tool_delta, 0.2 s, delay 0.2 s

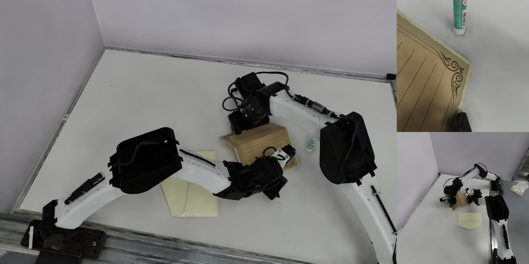R 144 849 656, -14 93 35, -92 1 -40, 69. L 236 850 472, 65 57 50, 63 -4 -78, 0. Camera 863, 0 80 59, 100 0 0

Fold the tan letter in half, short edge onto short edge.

R495500485500503500499 L499500499503494502500
